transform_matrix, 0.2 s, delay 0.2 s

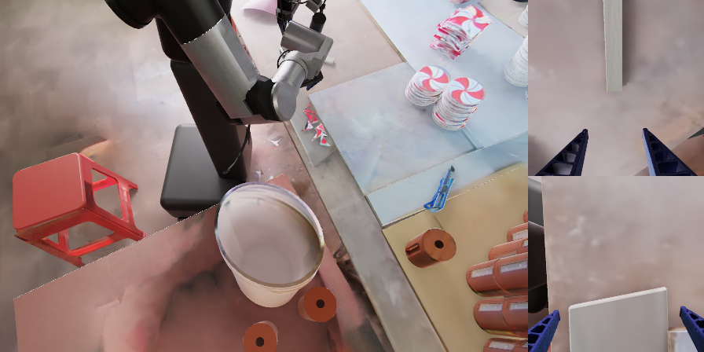R 201 32 27, -14 31 -94, 91 41 0, 103. L 172 265 92, 2 -1 -100, -36 -93 0, 49. Camera 186 -665 850, -7 42 -91, 100 6 -5
right matrix: -0.382 0.914 -0.140 0.201 0.859 0.406 0.312 0.032 0.342 -0.001 -0.940 0.027; gripper: 0.103
left matrix: 0.934 -0.355 0.022 0.172 -0.355 -0.935 -0.012 0.265 0.025 0.004 -1.000 0.092; gripper: 0.049

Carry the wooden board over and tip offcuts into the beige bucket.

right matrix: -0.387 0.911 -0.143 0.195 0.857 0.413 0.308 0.030 0.340 -0.003 -0.940 0.013
left matrix: 0.935 -0.355 0.022 0.172 -0.355 -0.935 -0.013 0.265 0.025 0.004 -1.000 0.092; gripper: 0.050
